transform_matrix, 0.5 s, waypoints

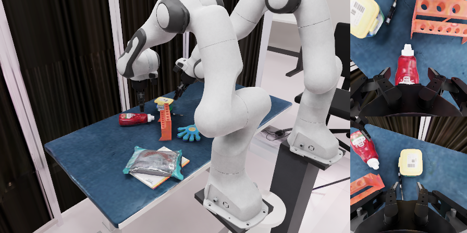R 575 14 107, 39 23 -89, 46 -89 -3, 40. L 609 215 91, -1 0 -100, -89 46 1, 85. Camera -463 809 735, 69 -52 -50, -60 -80 0
right matrix: 0.797 0.464 0.387 0.575 0.404 -0.886 0.230 0.014 0.449 -0.027 -0.893 0.107; gripper: 0.040
left matrix: -0.456 -0.890 -0.014 0.609 -0.890 0.456 -0.003 0.215 0.009 0.011 -1.000 0.091; gripper: 0.085

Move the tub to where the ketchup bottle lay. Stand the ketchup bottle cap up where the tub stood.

right matrix: 0.787 0.454 0.418 0.590 0.397 -0.891 0.219 0.010 0.472 -0.006 -0.882 0.087
left matrix: -0.469 -0.883 -0.003 0.616 -0.883 0.469 0.000 0.215 0.001 0.002 -1.000 0.086
